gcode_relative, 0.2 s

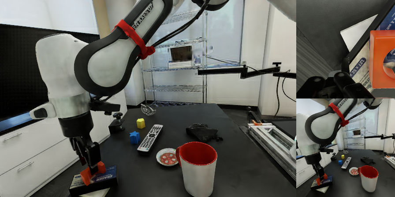R 657 99 74, 2 0 -100, -84 54 -2, 55. Camera 400 398 357, 19 -94 -29, -98 -16 -12

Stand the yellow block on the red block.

G91 G1 X-7.0 Y-42.6 Z16.7 A0.0 B-0.1 C-1.5 S56.1
